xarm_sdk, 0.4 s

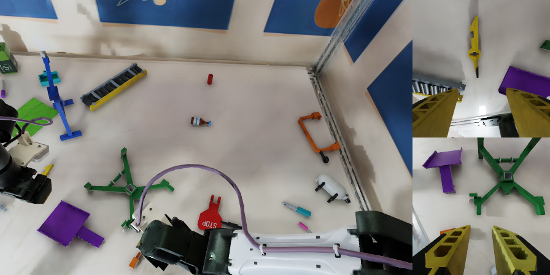R 148 36 41, 41 50 -76, 77 -64 -1, 33. L 250 324 63, -4 3 -100, -30 -95 -2, 76. Camera -1 -2 699, 53 -14 -84, -8 -99 12
right.set_servo_cartesian([147.9, 35.9, 40.7, -179.3, -40.3, 49.8])
right.set_gripper_position(305)
left.set_servo_cartesian([250.0, 324.5, 63.0, -178.9, 3.0, -17.6])
left.set_gripper_position(693)

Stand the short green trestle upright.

right.set_servo_cartesian([148.5, 47.5, 45.7, -179.9, -41.6, 51.2])
right.set_gripper_position(311)
left.set_servo_cartesian([262.7, 334.8, 63.7, -179.7, 0.2, -17.0])
left.set_gripper_position(698)
